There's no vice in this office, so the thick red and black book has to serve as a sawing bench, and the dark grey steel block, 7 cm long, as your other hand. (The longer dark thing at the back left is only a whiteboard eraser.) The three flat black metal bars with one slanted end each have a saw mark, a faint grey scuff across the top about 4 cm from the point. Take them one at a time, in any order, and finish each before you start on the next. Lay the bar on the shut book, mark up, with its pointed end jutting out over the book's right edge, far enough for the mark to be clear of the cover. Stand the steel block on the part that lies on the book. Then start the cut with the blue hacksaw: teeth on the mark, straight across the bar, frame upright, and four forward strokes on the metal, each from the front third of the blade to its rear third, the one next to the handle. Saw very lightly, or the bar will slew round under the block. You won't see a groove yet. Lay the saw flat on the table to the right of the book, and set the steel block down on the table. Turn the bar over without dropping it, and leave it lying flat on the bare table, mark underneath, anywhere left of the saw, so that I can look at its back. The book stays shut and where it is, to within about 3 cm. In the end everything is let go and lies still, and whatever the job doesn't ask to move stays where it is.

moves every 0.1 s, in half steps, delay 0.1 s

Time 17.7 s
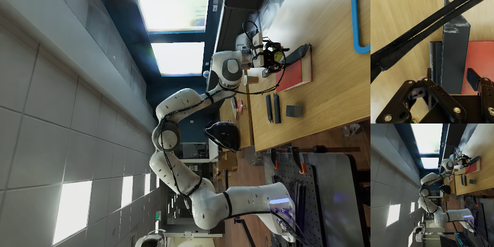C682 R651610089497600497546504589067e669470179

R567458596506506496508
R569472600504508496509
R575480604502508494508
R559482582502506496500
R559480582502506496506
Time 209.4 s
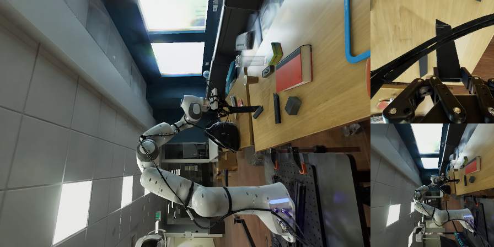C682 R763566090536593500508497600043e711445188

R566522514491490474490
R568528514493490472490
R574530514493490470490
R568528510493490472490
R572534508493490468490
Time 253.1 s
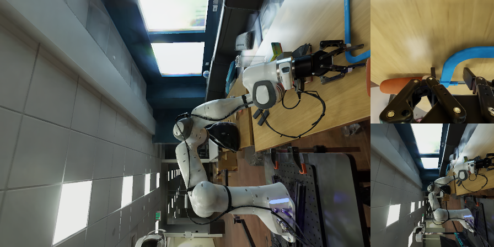C682 R598627145449582525457501410052e711498155

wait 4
R502500500500500500460
R502500500500500500460
R502500500500500500460
R500498500500500500461
R500498500500500500471
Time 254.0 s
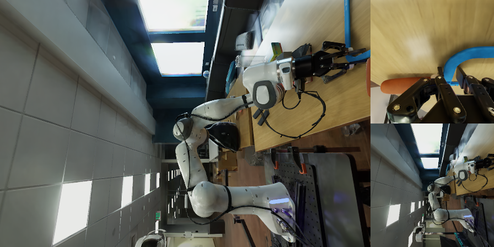C682 R598627145449582525457501410024e711498155

R500500500500500500480
R500500500500500500480
R500500500500500500480
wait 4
R500490500494500486490
R500482500485500470490
R500474500479500457490
R500466500474500447490
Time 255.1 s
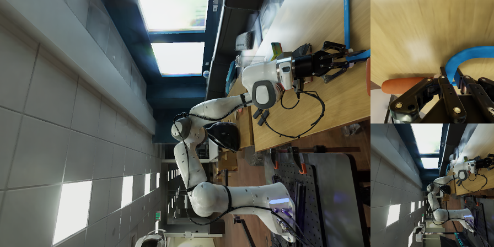C682 R598626145453585523457501410020e706494157

R500458500470500443490
R500454500470500443490
R500450498472500445490
R498448494472500447490
R500444488472500449490
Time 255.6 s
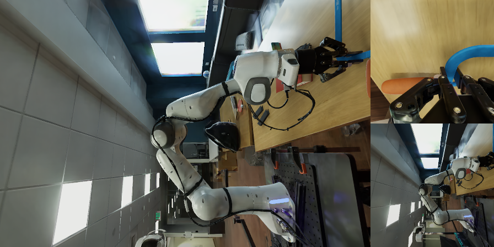C682 R598621147489599507456502410020e677472172

R504442484473500451490
R515432480473500451490
R527422475472502449490
R545406469472502449490
R557392464470502447490
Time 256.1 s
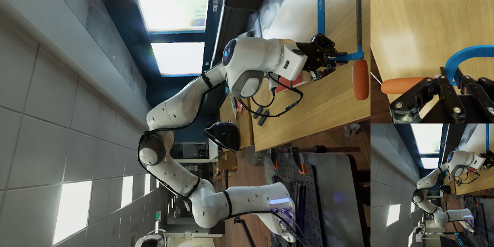C682 R600610147517598494457502410020e666463187

R575390458470502449490
R587392455470504449490
R595416453473504455490
R599438455477506459490
R593460459479506465490
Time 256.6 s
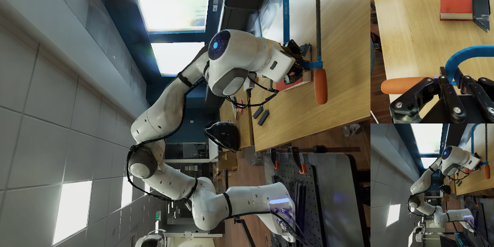C682 R612591141545586478457500410020e664456196

R597480463481508469490
R601490465483508468490
R605494465483508468490
R581492472485508476490
R581492478485508476490
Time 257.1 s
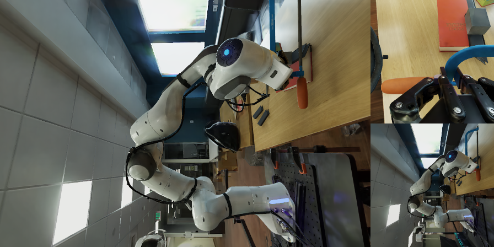C682 R629588135559575469455499411020e665455198

R586492483485510476490
R590492485483510474490
R596494501485510476490
R597496517485508478490
R585494523489508480490
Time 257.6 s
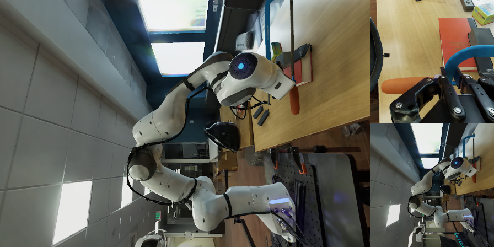C682 R644590133566565462452497412020e665454199

R575494540492508484490
R568492554492508488490
R562492560494508490490
R545490545494508492490
R535490541496508494490
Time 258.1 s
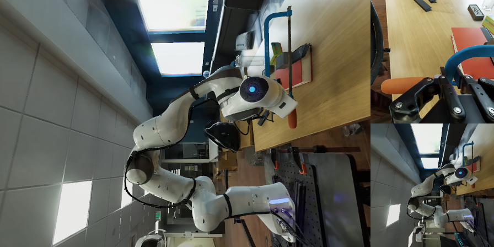C682 R657592142570559460452497412020e666451201

R527492535498508496490
R523494533498508498490
R521494531498508498490
R517496526498508498490
R513496522498508498490
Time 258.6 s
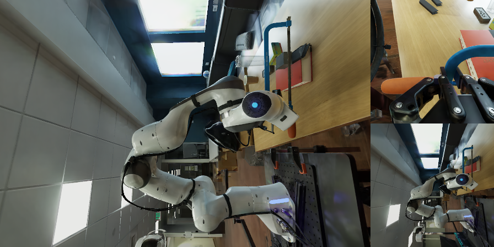C682 R662592150571557459452497413020e668449204

R510496516498508500490
R508498514500508500490
R508496514500506500490
R508496514500506498490
R504496510500506498490
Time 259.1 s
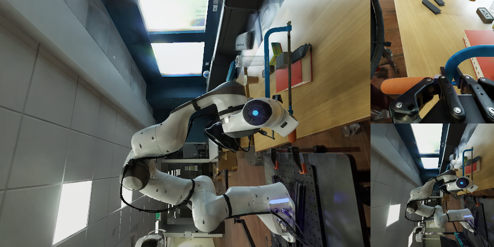C682 R664592154571557459451497413020e668448206

R502496506500506498490
R500496502500506500490
R500496500500506500490
R498496500500506500490
R498496498498506500490
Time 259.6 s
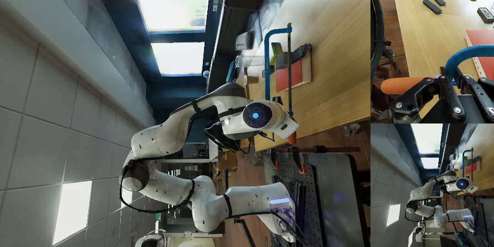C682 R665592155571557458451497413020e669447206

hold
hold
hold
hold
hold
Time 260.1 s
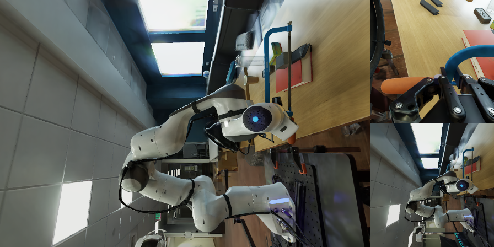C682 R664591155569557456449497414020e669447206

hold
R504530498500494494490
R506560496500490490490
R506568494500488488490
R502590490500490490490
R500602486500492490490
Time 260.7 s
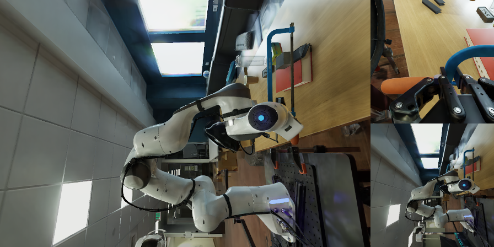C682 R665596155571556458451497413020e666450204

R498584486500494492490
R483560461500496494490
R470538435
R468524431
R466518419504500494490
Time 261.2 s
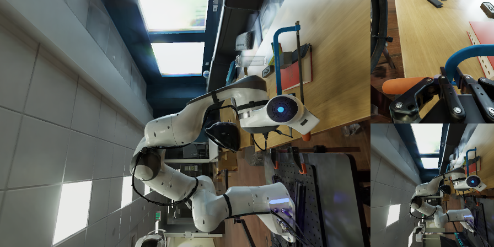C682 R663605151573555459453496412020e660459198

R465518415504500492490
R472518429504500490490
R470518423504500490490
R466518421504500490490
R472520431506500490490
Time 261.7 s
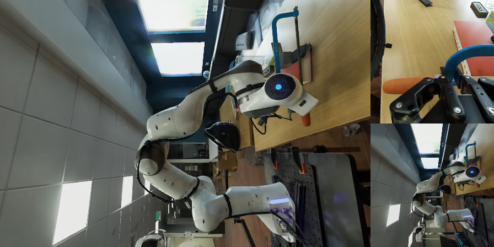C682 R656604137572555459454494412020e659463194

R468520425506500490490
R468522419506500490490
R472522431506500492490
R468524425506500492490
R466524421506498492490
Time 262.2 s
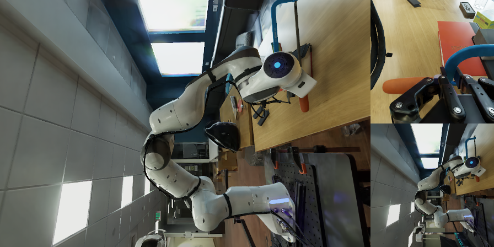C682 R650604125572555458453494412020e658467191

R470526433506498492490
R472496437506498492490
R474466443506498492490
R496454484506498492490
R515450526506496492490
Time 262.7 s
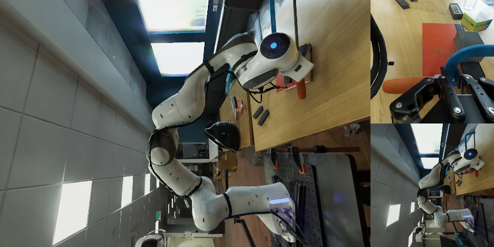C682 R643600112572555457452494413020e657470189

R532456557506496492490
R545470585508496492490
R553480600506496494490
R557488608504496494490
R547492587502496496490
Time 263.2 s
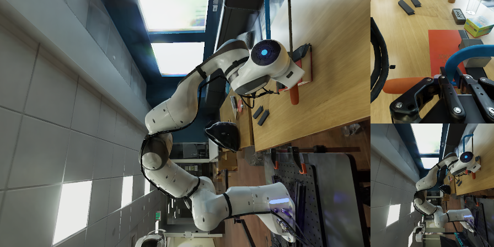C682 R648595120573554458452497412020e660464191

R545494587
R543494587
R547496595
R538498579
R538496581
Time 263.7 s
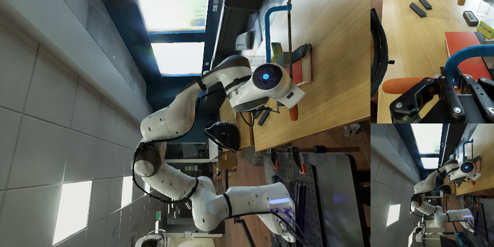C682 R655594135574553458452498412020e662458196

R541496585
R545496595
R534496577
R530518569
R526542561
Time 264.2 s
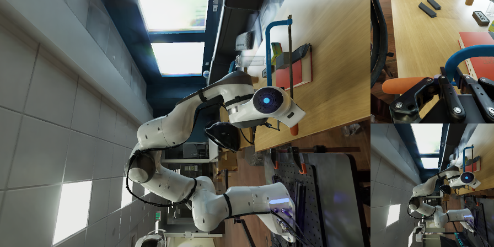C682 R663595149574553458452498412020e664454200

R519540545
R513562528
R502580512
R483570476
R468554443
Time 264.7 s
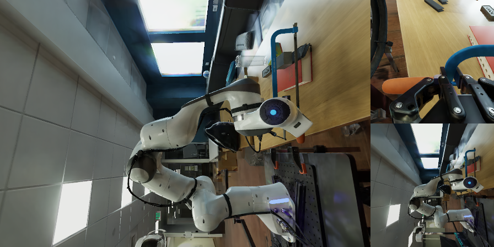C682 R665601154573555459453498412020e663455200

R466536435
R460524421
R459518415504500494490
R466518427504502492490
R468518423504500492490
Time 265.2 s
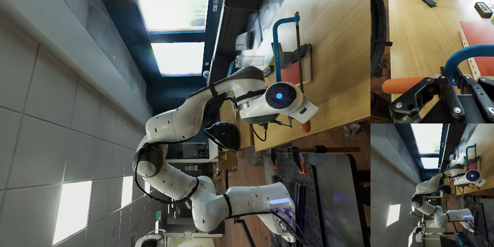C682 R659605143572555459454495412020e660461196

R468518419504500490490
R472518431504500490490
R470520425506500490490
R468520419506500490490
R472522431506500490490
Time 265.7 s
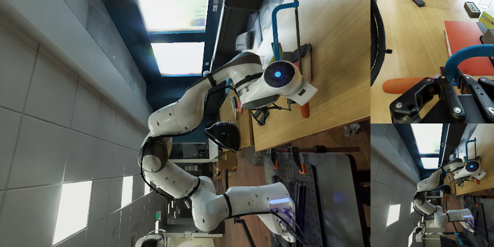C682 R652604130572555458453495412020e658465192

R470524425506498492490
R468524421506498492490
R472526433506498492490
R472496437506498492490
R474466443506498492490
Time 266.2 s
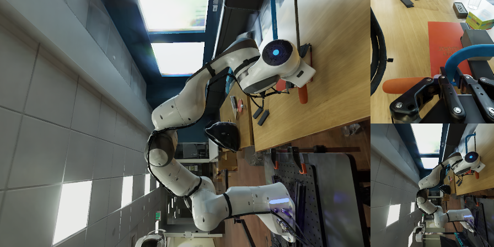C682 R646603116572555457452495412020e657470189

R494454484506498492490
R515450526506496492490
R530456557506496492490
R545470585506496492490
R553480600506496494490
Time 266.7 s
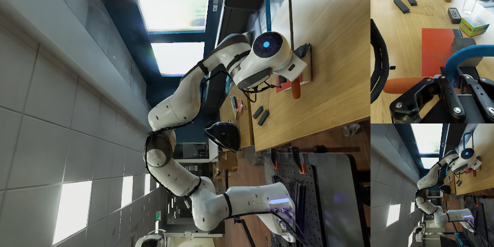C682 R645596114572554457452495413020e659468189

R557488608504496494490
R547492587502496496490
R545494587
R545496587
R547498595
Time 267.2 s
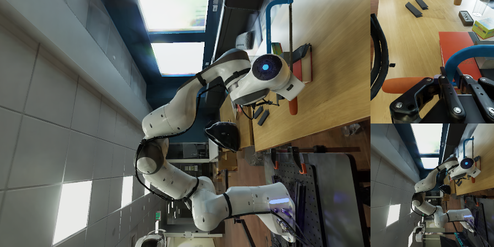C682 R653594129574553458452497412020e662460194

R538498579
R536496579
R534496575
R532496573
R530496569
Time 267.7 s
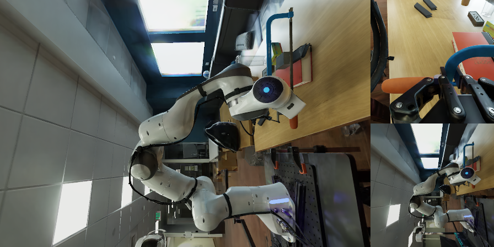C682 R660594143574553458452497412020e664455198

R526496559
R517496543
R513494538
R511492534
R511492534
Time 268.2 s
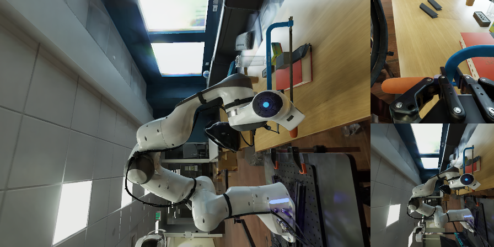C682 R663594149574553458452497412020e665452201

R509492534
R509492534
R509492532
R507494530
R505496526
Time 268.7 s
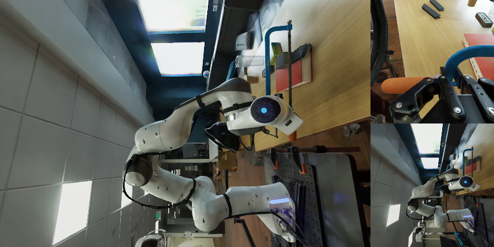C682 R665593152574553458452497412020e666451202

R503496522
R501498518
R500498516
R498500516
R498500516
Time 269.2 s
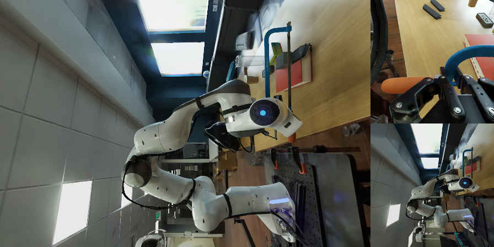C682 R666592153574553458452497412020e667450203

R498500512
R500500506
hold
R504498498
R504498496
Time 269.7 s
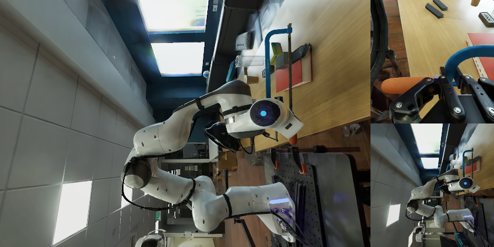C682 R665592155574553459453498412020e666450204

R502498498
hold
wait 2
R496530498502498496490
R492560494502494494490
R492560494502494494490
